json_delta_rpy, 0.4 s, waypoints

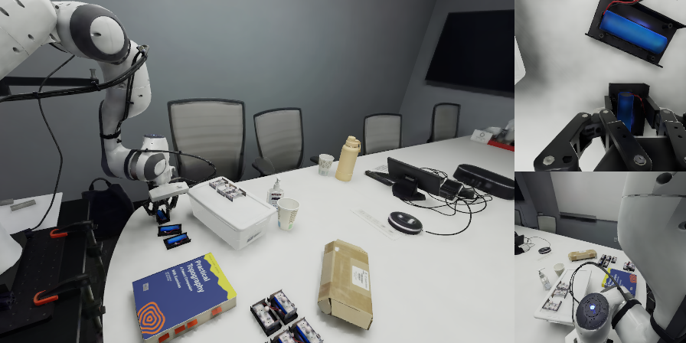R 410 269 17, 0 0 -100, -99 -17 0, 43. Camera 293 -611 664, 47 76 -45, 87 -49 8

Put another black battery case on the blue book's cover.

{"arm": {"position": {"x": 2.0, "y": -11.2, "z": 50.2}, "rotation": {"roll": 0.0, "pitch": 0.1, "yaw": 0.2}, "grip": 0.03}}
